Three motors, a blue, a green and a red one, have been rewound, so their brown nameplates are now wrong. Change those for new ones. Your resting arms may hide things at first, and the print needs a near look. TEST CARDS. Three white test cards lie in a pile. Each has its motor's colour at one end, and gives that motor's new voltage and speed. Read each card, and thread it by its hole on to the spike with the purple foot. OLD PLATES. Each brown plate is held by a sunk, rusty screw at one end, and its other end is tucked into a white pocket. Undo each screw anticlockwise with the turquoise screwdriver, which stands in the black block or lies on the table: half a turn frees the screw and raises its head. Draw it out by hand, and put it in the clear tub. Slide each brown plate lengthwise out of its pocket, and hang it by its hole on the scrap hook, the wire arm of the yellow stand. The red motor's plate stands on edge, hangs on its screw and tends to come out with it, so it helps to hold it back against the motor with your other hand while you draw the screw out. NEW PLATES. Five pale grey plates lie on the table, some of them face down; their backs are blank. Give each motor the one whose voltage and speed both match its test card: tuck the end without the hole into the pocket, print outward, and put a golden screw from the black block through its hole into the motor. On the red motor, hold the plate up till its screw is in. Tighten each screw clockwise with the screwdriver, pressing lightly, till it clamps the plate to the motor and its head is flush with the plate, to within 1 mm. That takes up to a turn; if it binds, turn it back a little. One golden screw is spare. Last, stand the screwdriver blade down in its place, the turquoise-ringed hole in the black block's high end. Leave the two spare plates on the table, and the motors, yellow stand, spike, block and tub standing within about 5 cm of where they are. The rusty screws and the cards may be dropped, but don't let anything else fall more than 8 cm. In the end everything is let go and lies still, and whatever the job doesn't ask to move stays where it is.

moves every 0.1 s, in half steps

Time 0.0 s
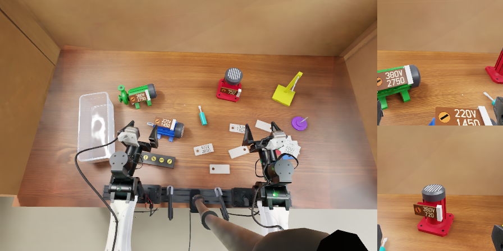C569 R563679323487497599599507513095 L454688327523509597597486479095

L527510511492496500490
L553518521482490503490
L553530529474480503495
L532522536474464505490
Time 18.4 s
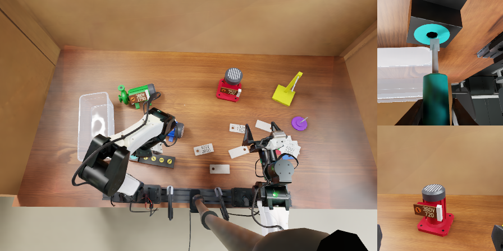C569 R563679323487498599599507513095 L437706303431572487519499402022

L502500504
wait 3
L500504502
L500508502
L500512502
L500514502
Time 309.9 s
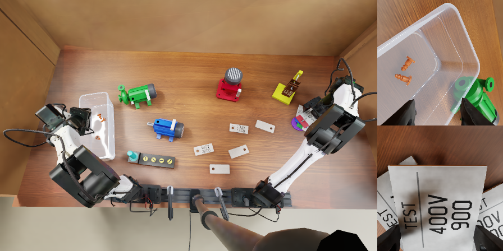C569 R639727349499600500551500414066 L391701342495573569534437569037

R500500502500500500517 L553492477497528512500
R500476500500500500510 L574488466495542516500
R498454498498500502500 L582484466497548520500
R500432502 L585484470497554522506
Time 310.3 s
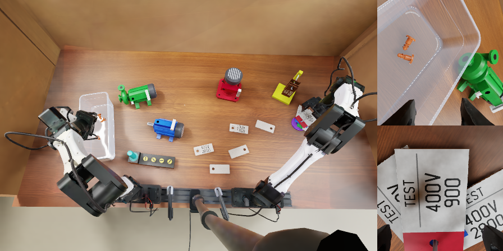C569 R637724348496600497551499414079 L400700336502576565549442566038

R511418513506500496500 L589488470497556522506
R511440513506500494500 L587488470497556524505
R509462512506500494500 L587490468497554524500
R504476506 L584490466497554522500
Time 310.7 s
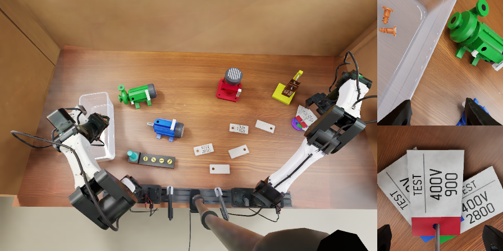C569 R638718349497600498551500414079 L413697330511578561569450552044

R502478506 L582490466497554522500
R502478506 L580492466497554522500
R502478504 L580494464497552524500
R502478506 L578496462495550524506
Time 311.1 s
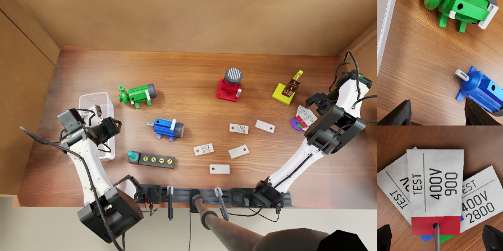C569 R638718349497600498551500414079 L426694325519581555585458532046

R502478506 L576498460495550522506
R502480506 L572498458493548522505
R502484504 L572498460493548522500
R502486502 L570498463495548522500
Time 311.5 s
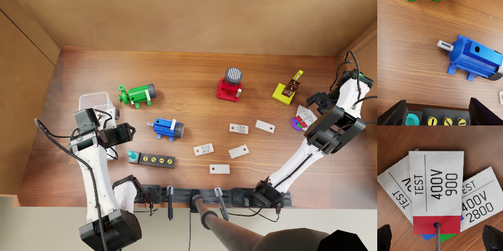C569 R639717349497600498551500414079 L440693318525585546594467509052

R502488502 L568498467495546522500
R502490500 L567502471495544522500
R500494500 L567506475495542522500
L567514481495538522500
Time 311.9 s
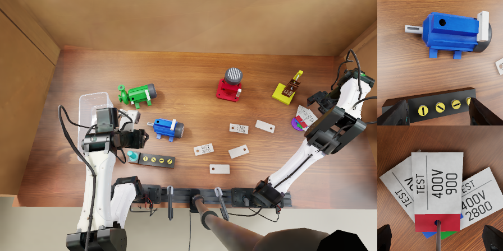C569 R639716349498600500551500414079 L453693314528589537596477481052

L565522485493536522500
L564532491493534522500
R500504498 L564538499493532522500
R500504498 L564546499491532522500
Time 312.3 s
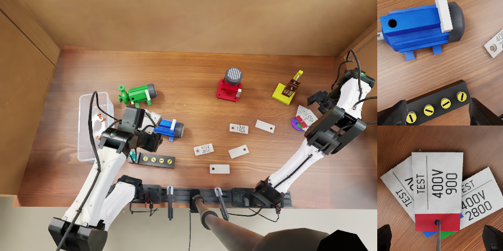C569 R639715349498600500551500414079 L467697313527592528589486458052

L564548497491532522500
L566546497493534522500
L566542499495536520500
L568536501497538520500
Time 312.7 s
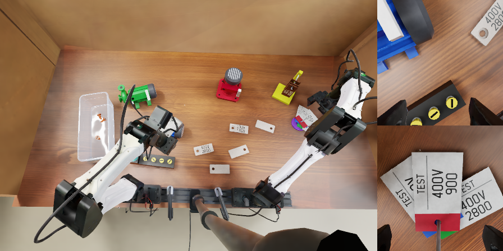C569 R639715349498600500551500414079 L478706311522596515579492439052

L572530506501540518500
L579522512503542518500
L579524512503544518500
L581524512503544516500
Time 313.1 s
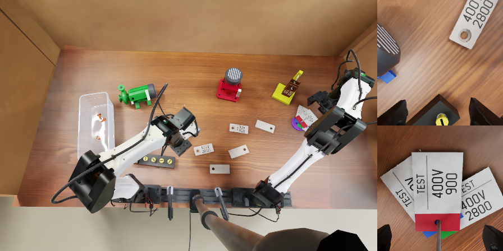C569 R639715349498600500551500414079 L491713311514599507564496423052

L581526510501546516500
L581526510501546516500
L580526508501548516500
L574526504501546516500
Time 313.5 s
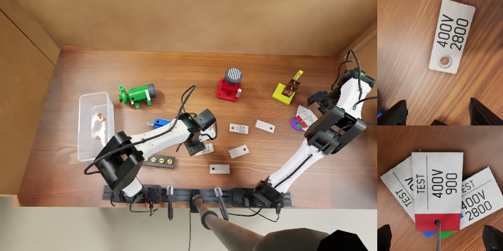C569 R639715349498600500551500414079 L504718312507600502544499410052

L566524503501542514500
L554522503501536514500
L534512504500524508500
L520514503502516506500
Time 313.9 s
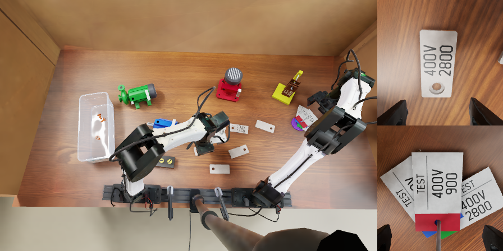C569 R639715349498600500551500414079 L511722312502600500529499404052

L514518501502510504500
L514522501502508504500
L514522501502508502500
L516518503504508500500
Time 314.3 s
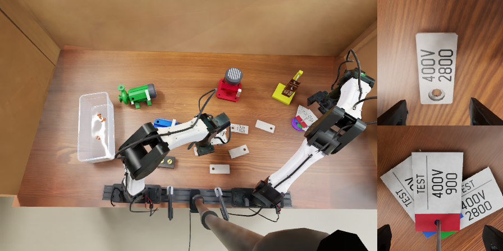C569 R639715349498600500551500414079 L512725312500600499527499404052

L514518501504508502500
L510522498502506502500
L508524498500506504500
L506518498500506504500
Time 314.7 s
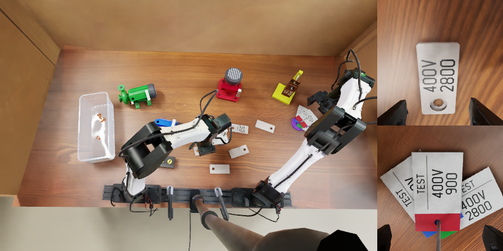C569 R639715349498600500551500414079 L513728313501600500526500403052

L504514496500506504500
L506508498
L506506498
L506506498
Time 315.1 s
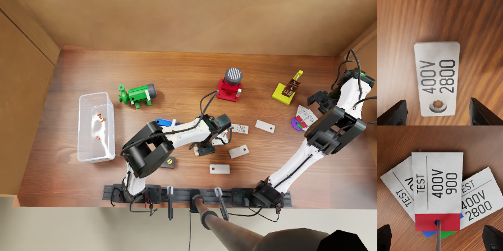C569 R639715349498600500551500414079 L513728313500600499525499403052

L506506498
L504504498
hold
hold
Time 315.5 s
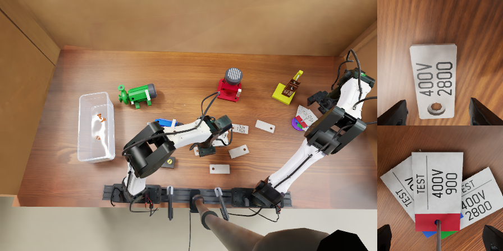C569 R639715349498600500551500414079 L514729312499600500523500403052

hold
hold
L502508500
L502514502
L500514500
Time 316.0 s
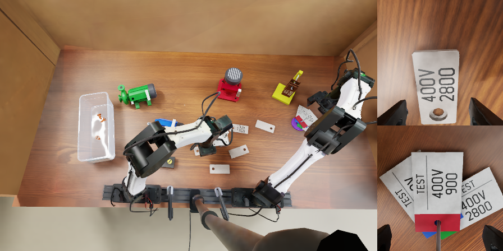C569 R639716349498600499551500414079 L515730313500600501523501403052

L494516496
L494516496
L492516494
L490522492
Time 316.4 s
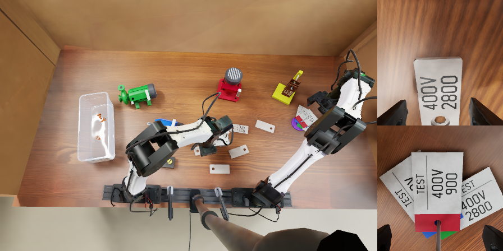C569 R639716349498600499551500414079 L516732314501600501523501403052

L488524491
L483524489
L481520487496500504500
L483514487
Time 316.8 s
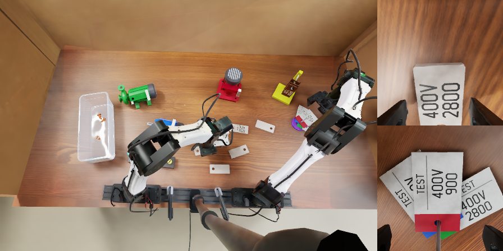C569 R639716349498600499551500414079 L516733314502600502523501403052

L483512489496498504500
L483510489496498504500
L485510489496498504493
L488506493498498504493
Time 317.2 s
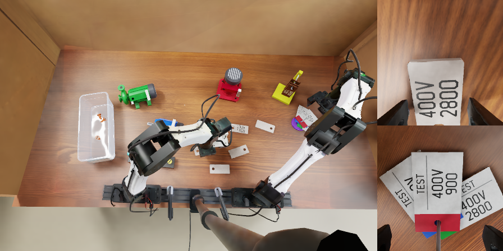C569 R639716349498600499551500414079 L515734313500600501523501403047

L494502496498498502486
L496502496498500502486
L496502498500500502486
L496500498500500502493
